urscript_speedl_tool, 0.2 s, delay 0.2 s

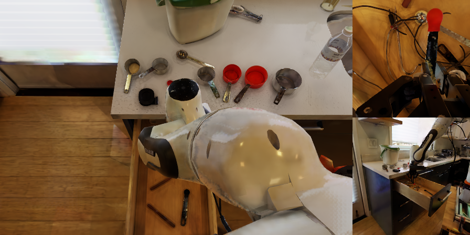R 16 781 296, 0 100 0, -86 0 51, 16. Camera 691, 0 89 46, 100 0 0

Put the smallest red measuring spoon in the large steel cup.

speedl(in_tool([0.001, -0.001, 0.003, 0.00, 0.00, 0.00]), a=5)
rq_move(255)
